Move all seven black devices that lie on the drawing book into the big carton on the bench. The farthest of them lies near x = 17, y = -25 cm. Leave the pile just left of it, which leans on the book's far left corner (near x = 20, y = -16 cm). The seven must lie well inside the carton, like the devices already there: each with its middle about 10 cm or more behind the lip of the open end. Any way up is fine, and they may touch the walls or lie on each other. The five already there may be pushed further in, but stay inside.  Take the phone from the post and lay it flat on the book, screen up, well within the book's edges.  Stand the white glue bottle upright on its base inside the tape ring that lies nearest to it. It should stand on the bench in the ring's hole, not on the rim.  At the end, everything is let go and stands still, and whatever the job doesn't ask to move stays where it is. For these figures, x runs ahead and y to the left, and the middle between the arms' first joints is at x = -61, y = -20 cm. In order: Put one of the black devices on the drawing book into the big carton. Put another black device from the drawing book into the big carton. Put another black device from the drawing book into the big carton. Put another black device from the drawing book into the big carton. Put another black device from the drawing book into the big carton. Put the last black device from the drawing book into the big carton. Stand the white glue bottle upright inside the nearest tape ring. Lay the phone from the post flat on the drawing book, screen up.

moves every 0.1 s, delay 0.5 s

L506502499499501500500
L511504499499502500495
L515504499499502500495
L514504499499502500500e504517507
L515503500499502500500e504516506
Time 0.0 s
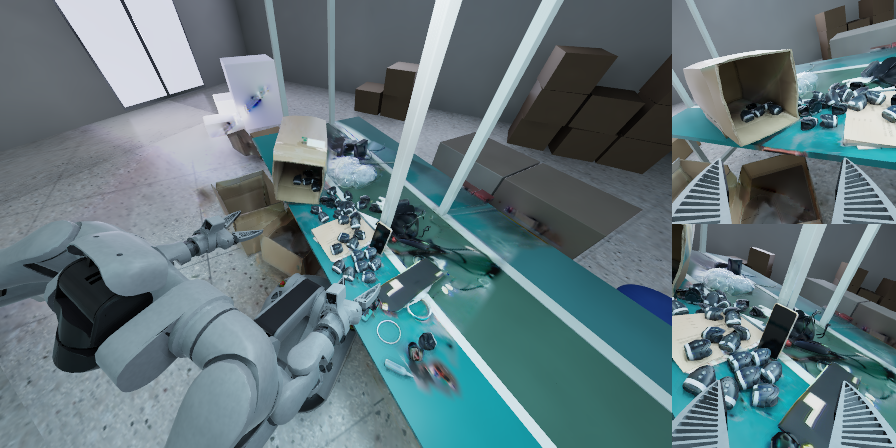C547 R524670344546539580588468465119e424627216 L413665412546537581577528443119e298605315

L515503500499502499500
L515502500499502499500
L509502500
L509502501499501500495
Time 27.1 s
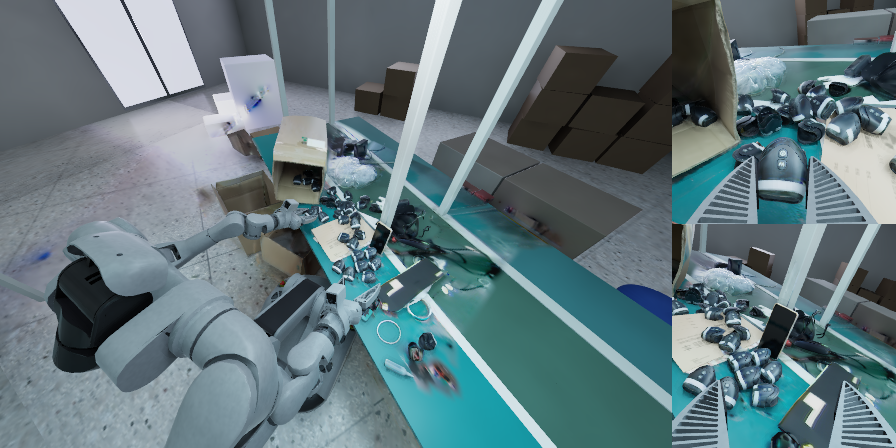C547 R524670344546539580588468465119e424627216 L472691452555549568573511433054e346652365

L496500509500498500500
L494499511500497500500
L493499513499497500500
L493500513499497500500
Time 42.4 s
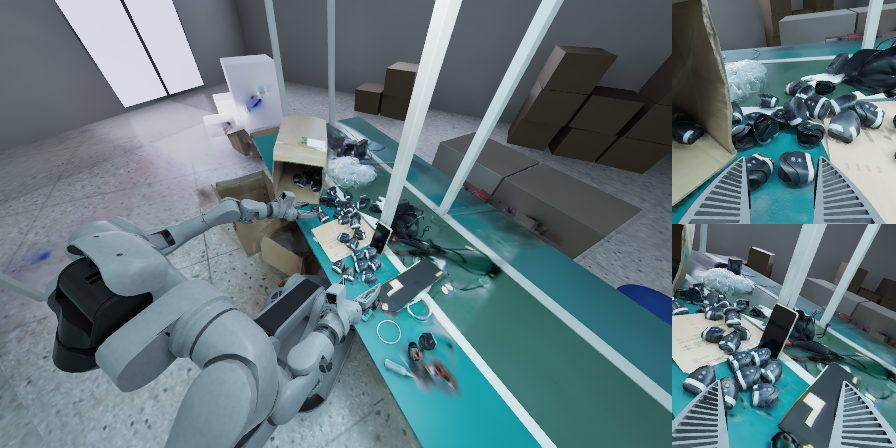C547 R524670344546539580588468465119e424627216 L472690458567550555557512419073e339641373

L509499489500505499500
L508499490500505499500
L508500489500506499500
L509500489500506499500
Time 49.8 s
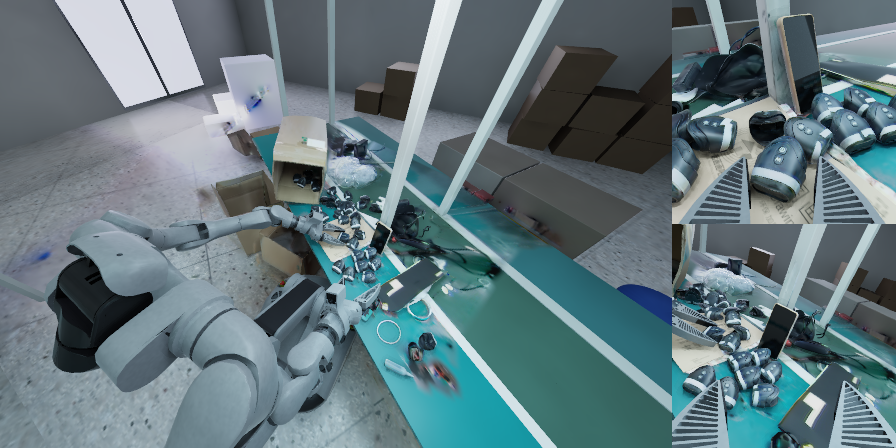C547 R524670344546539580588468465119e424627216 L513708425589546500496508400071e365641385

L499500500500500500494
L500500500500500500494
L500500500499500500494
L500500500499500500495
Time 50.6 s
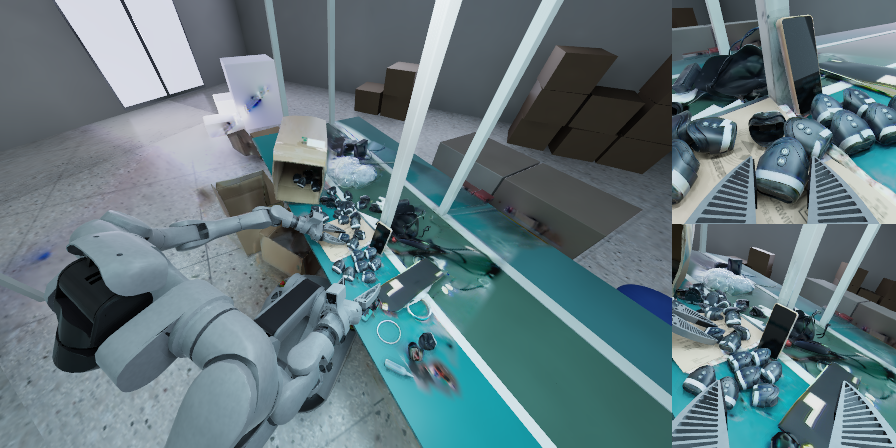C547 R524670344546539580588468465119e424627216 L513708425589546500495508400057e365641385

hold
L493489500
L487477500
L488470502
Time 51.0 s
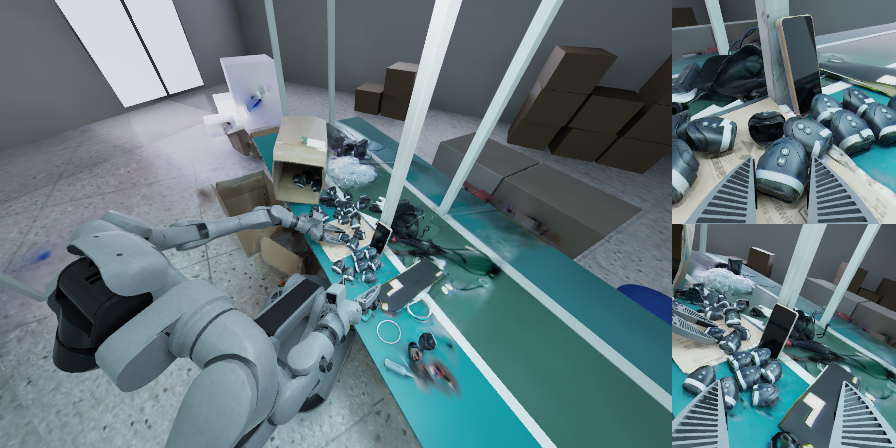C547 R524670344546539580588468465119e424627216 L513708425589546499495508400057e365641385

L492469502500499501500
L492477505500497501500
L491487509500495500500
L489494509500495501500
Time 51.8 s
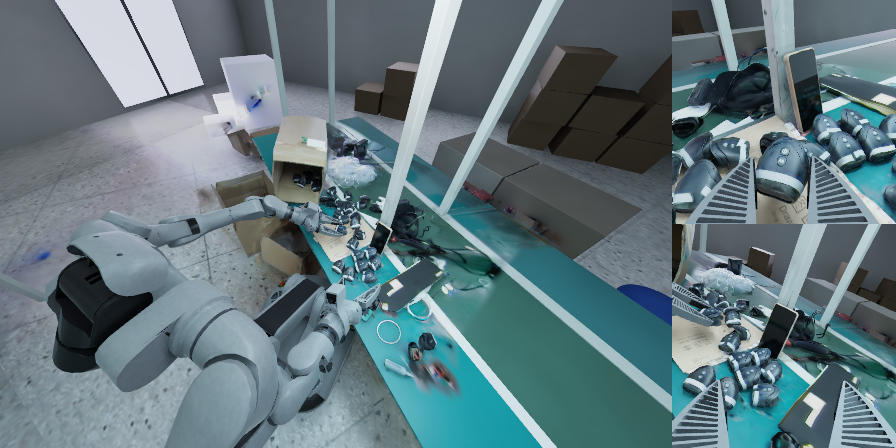C547 R524670344546539580588468465119e424627216 L509694427589546502498508400057e357637386

L489500510500494500500
L489501509500494501500
L489501509500494501500
L489501509500494500500
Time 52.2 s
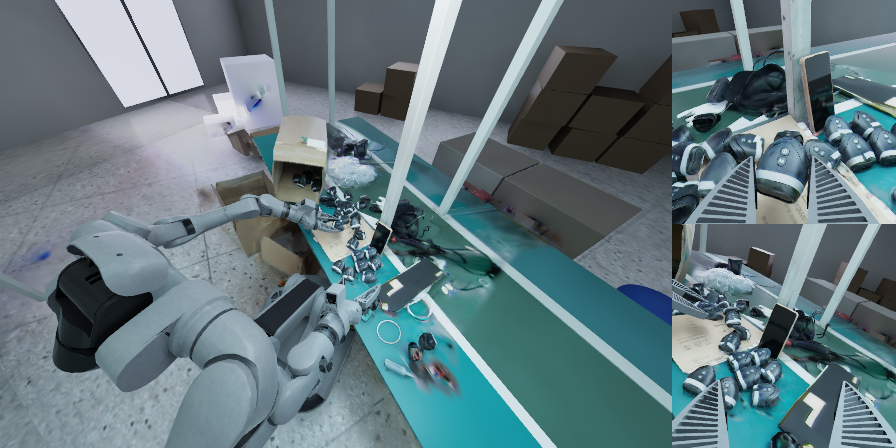C547 R524670344546539580588468465119e424627216 L505691430588546508505508400057e353637385

L489502509499494501500
L489503509499494501500
L489501510500494500500
L489502508500495501500
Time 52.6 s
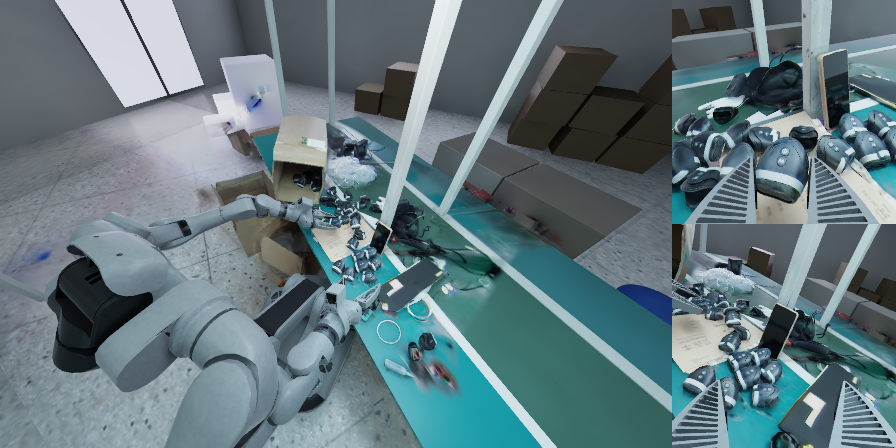C547 R524670344546539580588468465119e424627216 L501690435587547516514508401057e350638383

L489502508500495501500
L489500510500494500500e496506492
L489501510500494500500
L490503508500494501500
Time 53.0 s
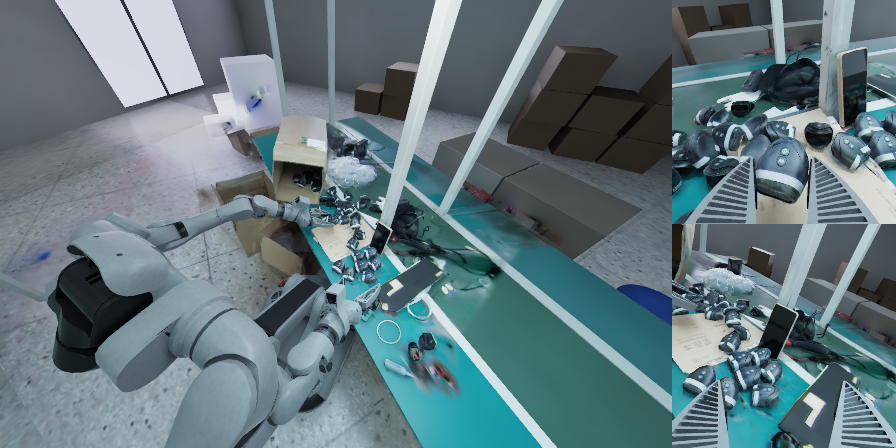C547 R524670344546539580588468465119e424627216 L497690439585547523522508403057e348638381

L490502509500494501500
L490501508500494501500
L490501508499494500500
L490501508499494500500
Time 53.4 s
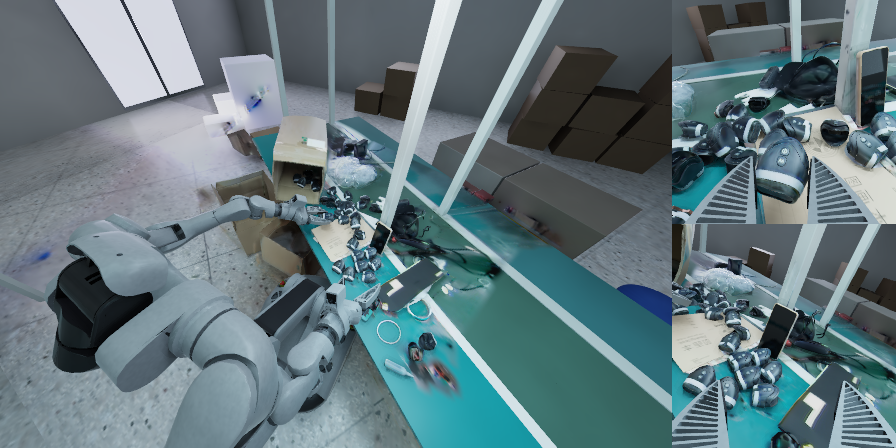C547 R524670344546539580588468465119e424627216 L493690444583548530530508405057e346640379

L490501509500494501500
L491501508500495501500
L490500508500495500500
L490500509500494500500
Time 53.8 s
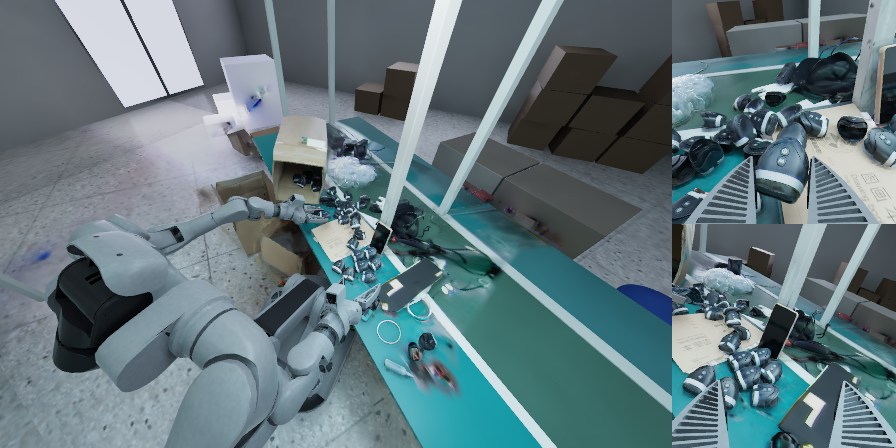C547 R524670344546539580588468465119e424627216 L488691448579548537538509408057e345641377

L490501509500494500500
L490501509499494500500
L490501508499494500500
L491500508500494500500
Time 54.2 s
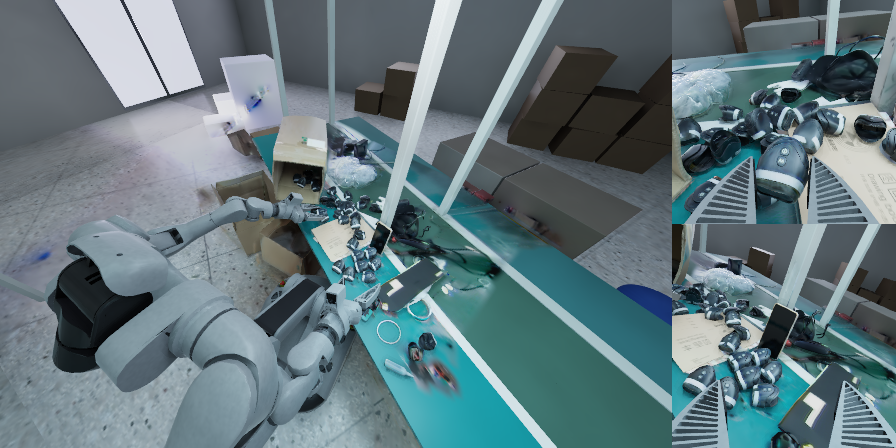C547 R524670344546539580588468465119e424627216 L484691453576549544545509411057e344643375

L491500508500494501500
L490501509500494501500
L490500509500495500500
L490500509500495500500
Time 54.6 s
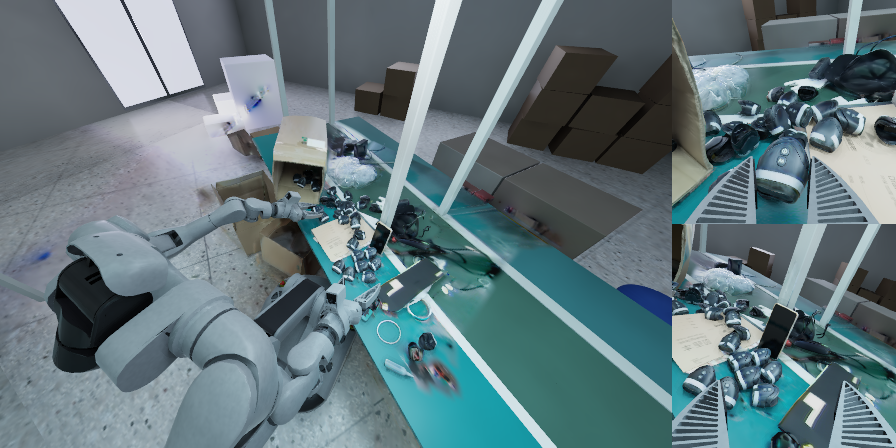C547 R524670344546539580588468465119e424627216 L480691457571549550553509415057e344644373

L490501509500494500500
L491500509499494500500
L491500508499494500500
L490500510500494500500
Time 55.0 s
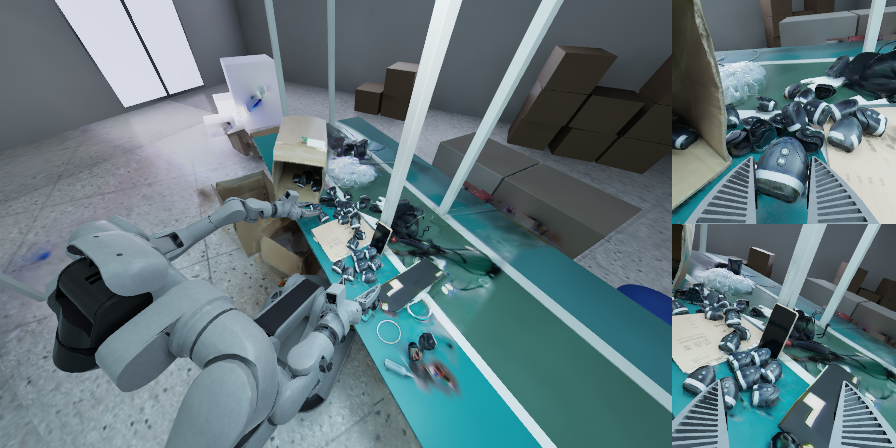C547 R524670344546539580588468465119e424627216 L476691461566550556559510420057e345646372

L491499509500494500500
L490501509500494501500
L490501509500494501500
L490500511500494500500
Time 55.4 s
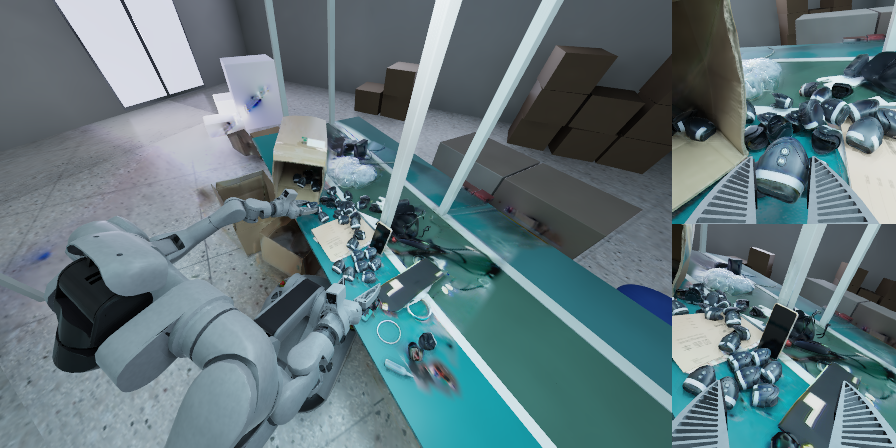C547 R524670344546539580588468465119e424627216 L471691466561550561566510425057e346648371

L489499511500494500500
L490499511500494500500
L491500511500495500500
L491500512500495500500
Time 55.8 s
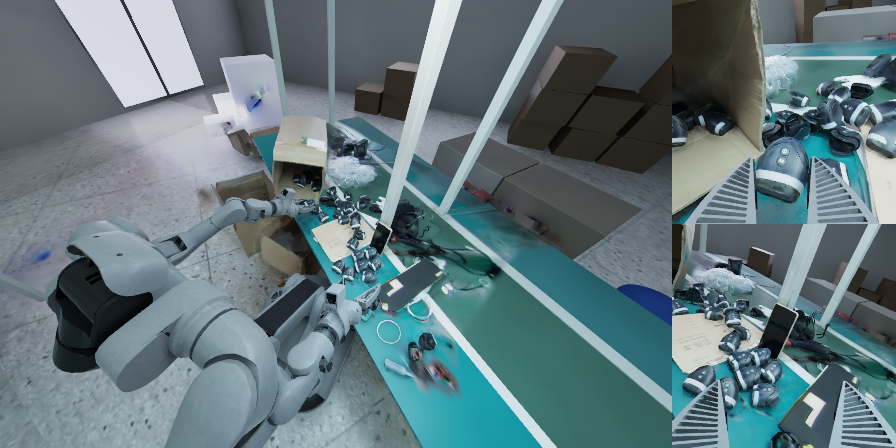C547 R524670344546539580588468465119e424627216 L467691469556550566572511431057e348649370

L490500513500494501500
L491500513500494501500
L491499514501494500500
L490499515501494500500
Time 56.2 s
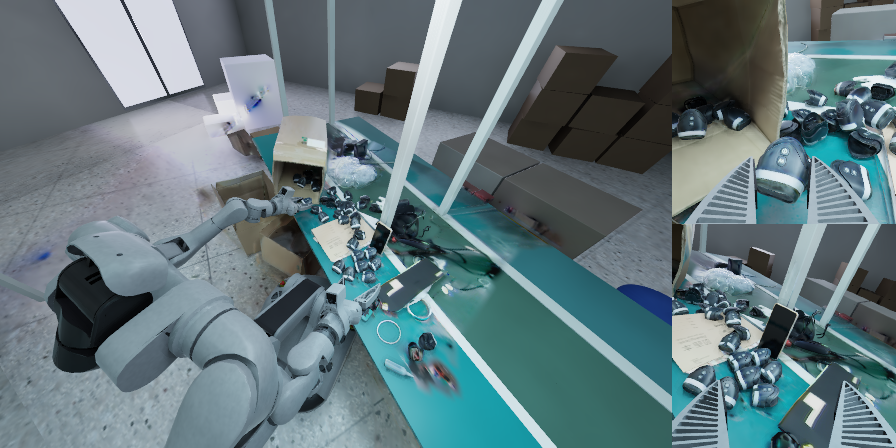C547 R524670344546539580588468465119e424627216 L463691474550550570577511437057e349651369

L491498515501494500500
L493497511501495501500
L494498511501496501500
L494500513501496500500
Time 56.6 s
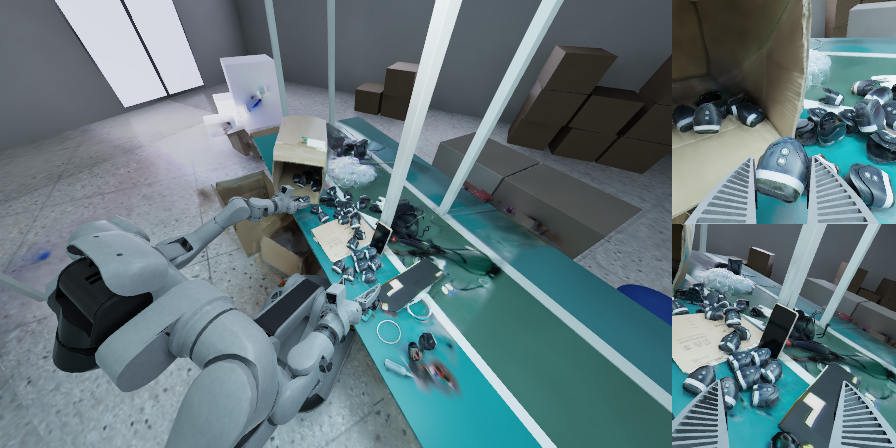C547 R524670344546539580588468465119e424627216 L460692478544551574581511443057e352652369

L493501515501495500500
L494500515501495500500
L495500514501495501500
L496501514501496501500
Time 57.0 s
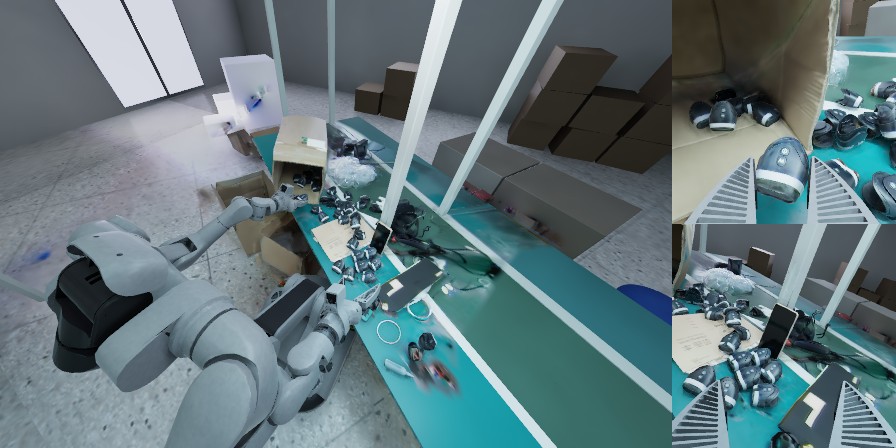C547 R524670344546539580588468465119e424627216 L457693483539551577585512449057e355653369

L498501515501496500500
L497501516501496500500
L498501516501496500500
L497501516501496500500
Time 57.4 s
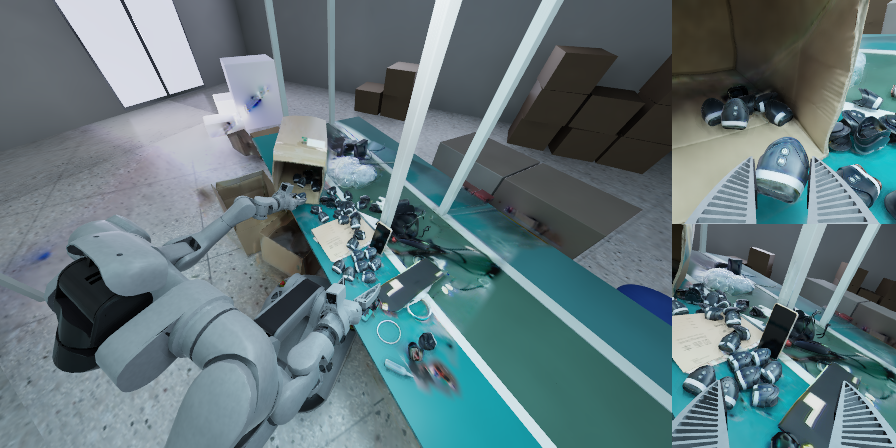C547 R524670344546539580588468465119e424627216 L454694488533551579588513455057e358653370

L498501515501496500500
L498501515501496501500
L499500511
L499499512
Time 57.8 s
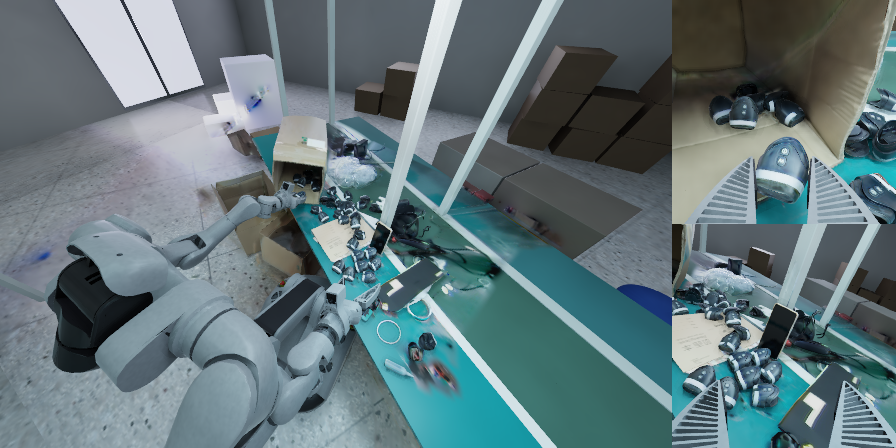C547 R524670344546539580588468465119e424627216 L453696493529552581590513459057e362653372

L499500515501498500500
L499499517
L500499516501498500500
L499499516501498500500
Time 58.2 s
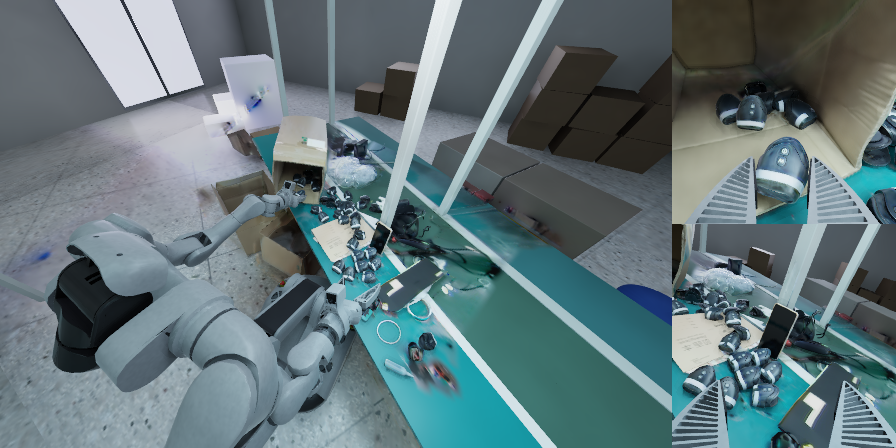C547 R524670344546539580588468465119e424627216 L452699498524552582592514464057e366652375

L500499516501498500500
L500499516501498500500
L501498511
L501497512
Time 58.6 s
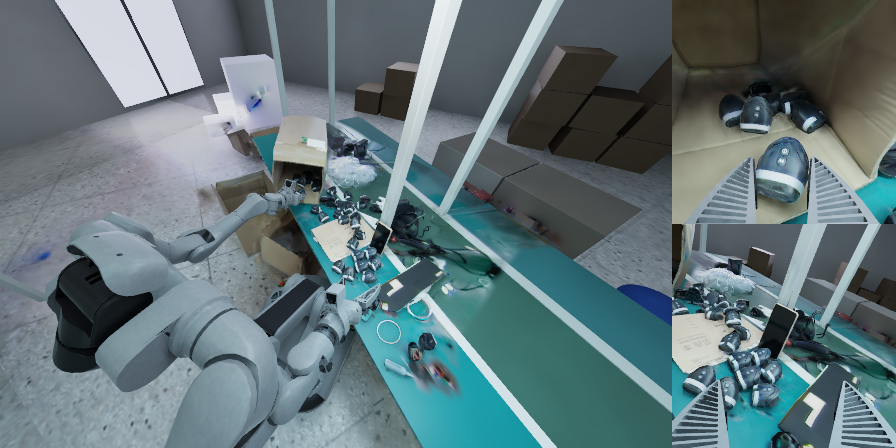C547 R524670344546539580588468465119e424627216 L451700504522552583593514466057e368650377

L500497515
L500496517501499500500
L500495517
L501496516
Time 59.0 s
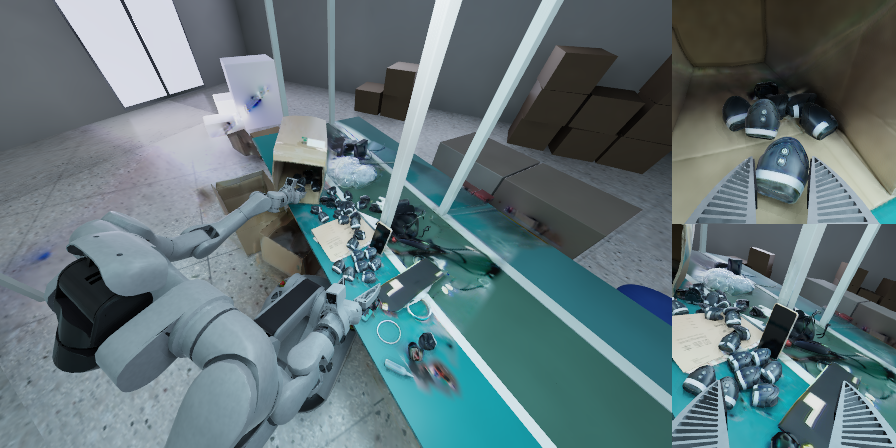C547 R524670344546539580588468465119e424627216 L450701509520552583594515469057e372648380

L500496517
L500496517
L500495513
L500495512
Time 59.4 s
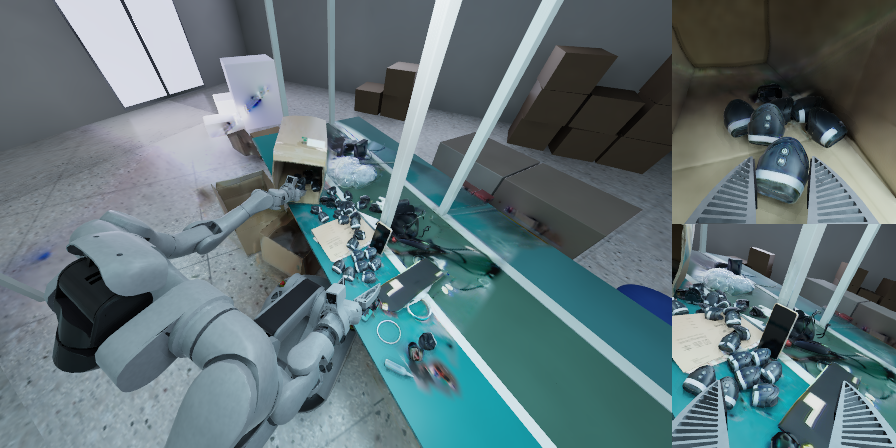C547 R524670344546539580588468465119e424627216 L450702514519552583594515469057e374645383

L501496513
L500495514
L500495514
L500495513
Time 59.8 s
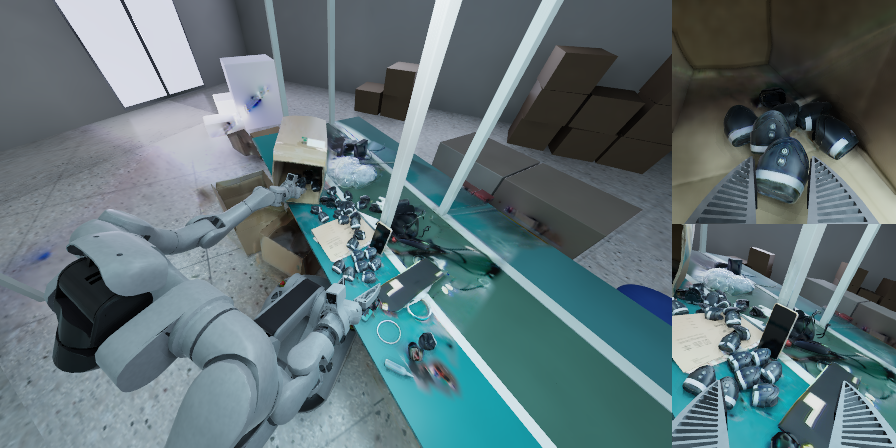C547 R524670344546539580588468465119e424627216 L449702520519552583594514470057e377641387

L501495511
L501495509
L501496509
L501496508
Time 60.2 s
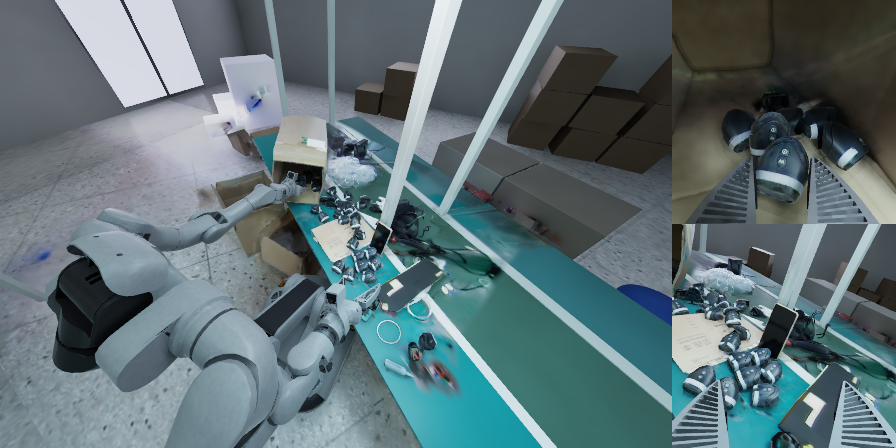C547 R524670344546539580588468465119e424627216 L449702524519552583594514470057e379638389

L501495508
L501495507
L501496507
L501496507
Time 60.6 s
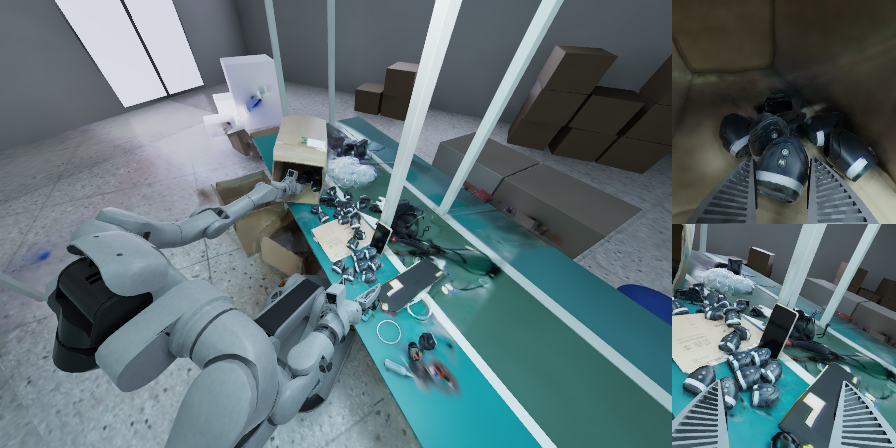C547 R524670344546539580588468465119e424627216 L449702528519552583594514470057e381635392

L501496507
L502495507
L502495505
L502495505
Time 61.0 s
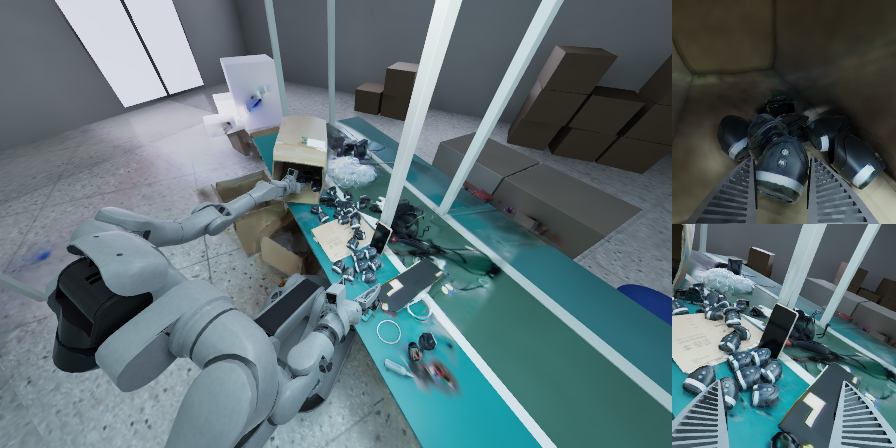C547 R524670344546539580588468465119e424627216 L449702530519552583594514470057e383632393

L501497505
L501496506
L501496507
L502495507
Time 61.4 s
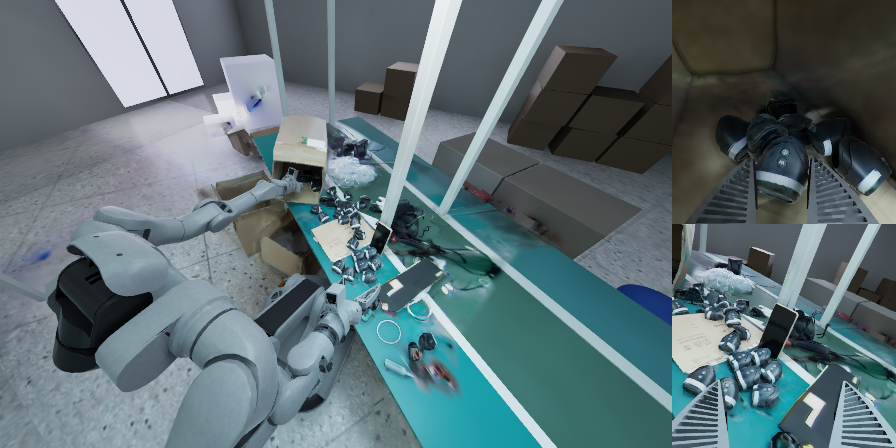C547 R524670344546539580588468465119e424627216 L449702532519552584594514470057e385629395

L502495505
L502495503
L501496502
L501497502
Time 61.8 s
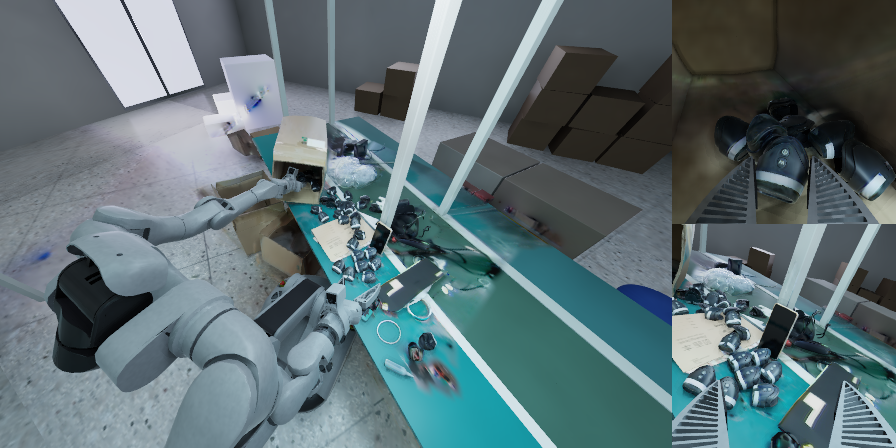C547 R524670344546539580588468465119e424627216 L449702534519552583594514470057e387627396

L501497502
L502496501
L501497501
L499501500
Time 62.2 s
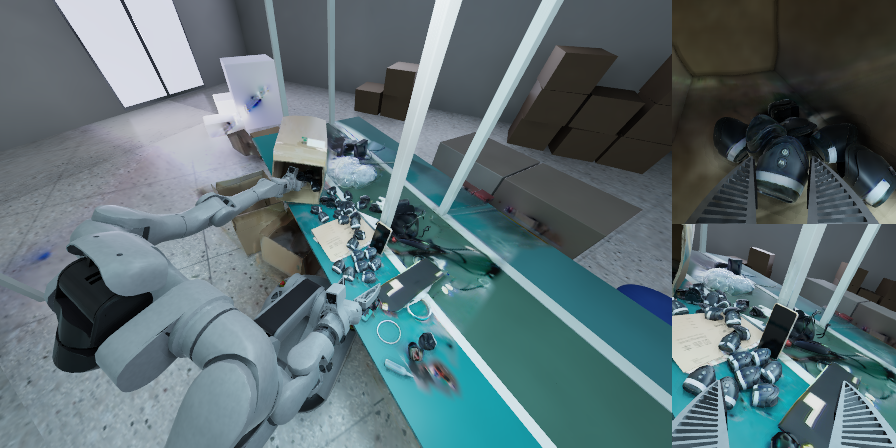C547 R524670344546539580588468465119e424627216 L449701535519552584594514470057e389625397

L498503499
hold
hold
hold
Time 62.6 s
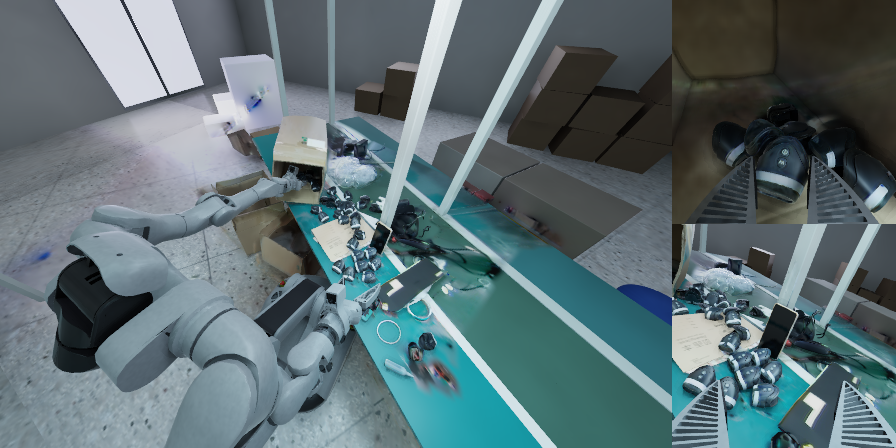C547 R524670344546539580588468465119e424627216 L450700536519551584594514470057e389624397

hold
L499500500500499501517
L499500500500499500517
L502499500500500500511
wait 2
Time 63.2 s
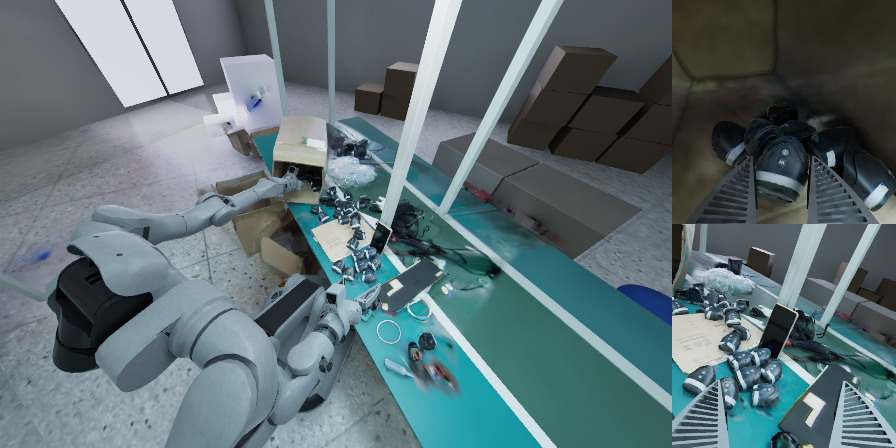C547 R524670344546539580588468465119e424627216 L449700535519551584594515470057e389625397

hold
hold
L500497495
L501495489
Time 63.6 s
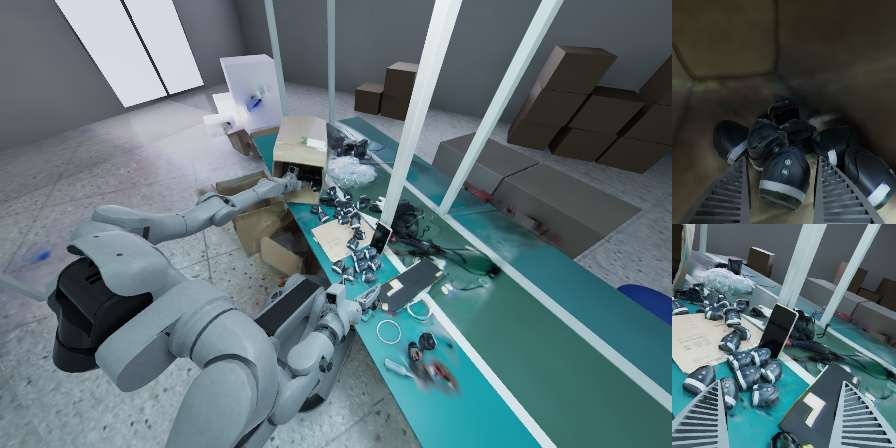C547 R524670344546539580588468465119e424627216 L449701535518551584594515470072e389625397

L497499485
L497501484
L497500485
L498499485
L498498485
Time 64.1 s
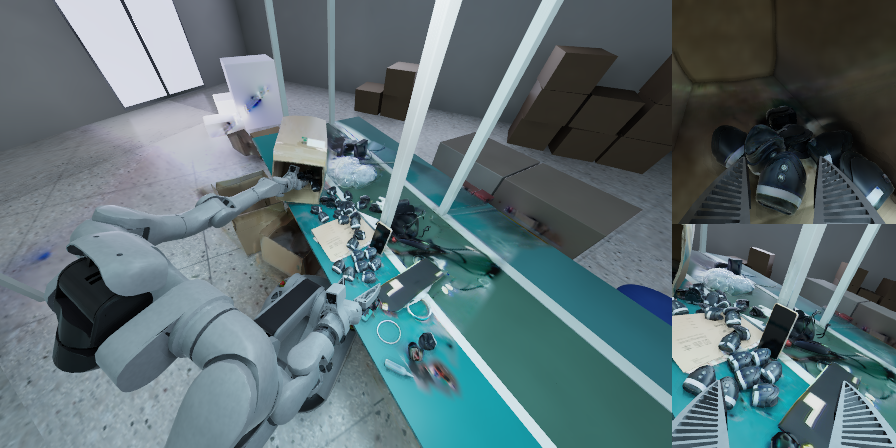C547 R524670344546539580588468465119e424627216 L450698534519550584594515470072e388627396

L498500490
L498502489
L498500487499501500500
L498500485
